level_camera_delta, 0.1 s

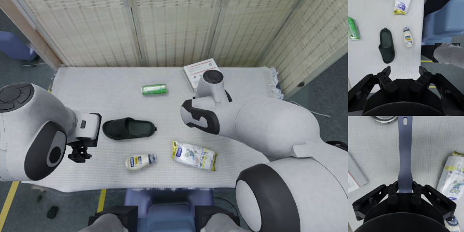R 149 815 343, 2 100 -1, -9 -1 -100, 32. L -279 597 139, -1 100 -2, 0 -2 -100, 85. Camera 903, 2 93 38, 100 -2 0

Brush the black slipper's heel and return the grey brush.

R537490502501500502468
